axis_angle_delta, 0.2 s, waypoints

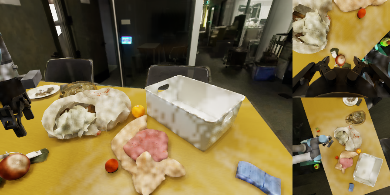R 311 153 189, -1 0 -100, -71 -70 1, 85. Camera 116 -335 470, 81 33 -48, 36 -93 -3

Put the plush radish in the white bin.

position: -4.9 6.3 -6.4; rotation: 0.00 0.00 -1.00 2.6
